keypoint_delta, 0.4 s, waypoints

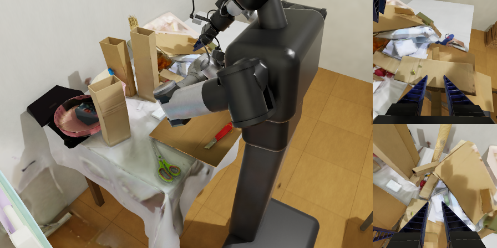R 39 738 1287, -67 74 8, 11 0 99, 35. L 135 817 1138, 16 65 74, 98 0 -22, 44. Camera 928, 0 70 72, 100 0 0

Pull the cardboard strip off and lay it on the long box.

R500500500499500496500500505 L490482481504500500496499502
